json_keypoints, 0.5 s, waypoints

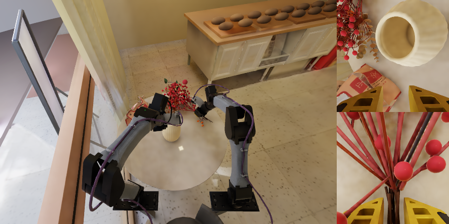R 513 -115 37, 31 40 -86, 78 -63 -1, 16. L 331 103 195, 53 -13 -84, -85 -9 -52, 21. Camera -121 50 820, 63 3 -77, 1 -100 -3
{"right": {"points": [476.2, -162.5, 140.9, 499.5, -103.6, 37.5, 527.3, -126.0, 37.1]}, "left": {"points": [267.5, 119.0, 296.3, 313.2, 101.3, 184.8, 348.0, 105.0, 206.0]}}

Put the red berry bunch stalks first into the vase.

{"right": {"points": [474.7, -162.7, 136.0, 502.8, -109.6, 31.6, 518.4, -122.1, 31.4]}, "left": {"points": [235.4, 174.4, 278.4, 273.6, 103.8, 183.1, 329.6, 128.3, 211.0]}}
